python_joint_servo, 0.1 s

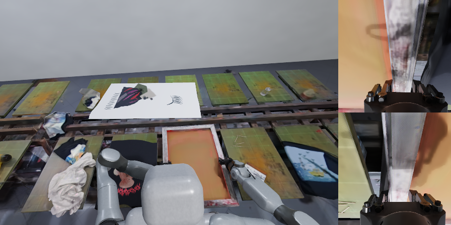R joints 51 -11 -105 113 -90 23 -21, 491 -450 22, 72 -2 -70, 2 100 0, 41. L joints 151 76 -88 -110 54 23 74, 501 -14 21, 71 -2 -71, 2 100 0, 41. Camera -114 -34 1176, 70 -3 -71, -7 -100 -3
right.servo_j([0.886, -0.191, -1.841, 1.965, -1.565, 0.398, -0.363])
right.gripper.move(0.041)
left.servo_j([2.627, 1.318, -1.544, -1.913, 0.939, 0.402, 1.290])
left.gripper.move(0.041)

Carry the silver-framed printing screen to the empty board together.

right.servo_j([0.882, -0.192, -1.846, 1.965, -1.561, 0.399, -0.364])
right.gripper.move(0.000)
left.servo_j([2.633, 1.322, -1.540, -1.909, 0.942, 0.403, 1.288])
left.gripper.move(0.000)
